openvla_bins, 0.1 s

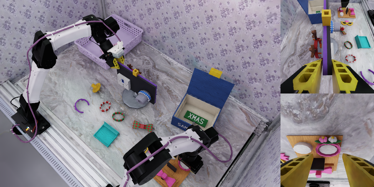R 191 298 1027, -4 60 80, 74 56 -38, 68. L -101 -134 1162, 53 79 32, -65 61 -45, 18. Camera 1057, -1 -57 -82

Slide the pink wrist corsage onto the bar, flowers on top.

128 128 128 128 128 128 188 128 128 128 128 128 128 49
